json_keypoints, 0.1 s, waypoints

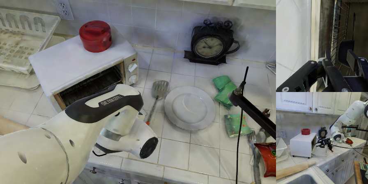R 630 -95 99, 87 27 -41, 38 14 91, 35. Camera 158 -102 792, 53 -17 -83, -33 -94 -2
{"arm": {"points": [525.6, -126.8, 148.4, 619.8, -98.7, 74.1, 641.0, -90.9, 124.5]}}

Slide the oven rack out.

{"arm": {"points": [572.2, -118.8, 123.2, 664.9, -89.2, 47.6, 687.2, -81.6, 99.1]}}
